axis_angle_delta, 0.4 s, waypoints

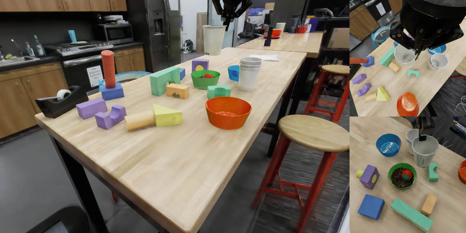R 525 -143 224, 9 15 -99, -55 -82 -17, 3. Camera 151 420 262, 66 -57 -49, -67 -74 -4

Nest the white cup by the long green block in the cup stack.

position: -7.0 -10.7 -0.6; rotation: -0.38 0.17 0.91 3.5; gripper: 0.2
